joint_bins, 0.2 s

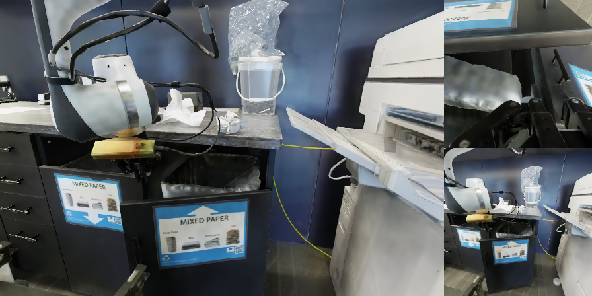R joints 6 38 0 -129 -40 185 27, 561 126 -124, 27 8 -96, -31 95 -1, 21. Camera 35 -243 161, 93 22 -30, 23 -97 0

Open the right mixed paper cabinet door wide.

128 143 125 136 127 132 129 57
